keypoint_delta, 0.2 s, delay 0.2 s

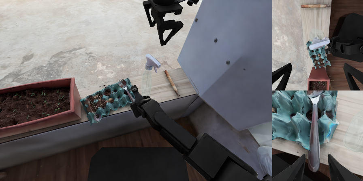R 11 591 263, -30 82 49, 85 -1 53, 43. L 74 240 364, 0 100 0, 27 0 -96, 99. Base. Camera 624, 1 86 51, 100 -1 0

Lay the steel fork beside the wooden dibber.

R499500500504500502496500497 L500500500500500500500500500 B500500500
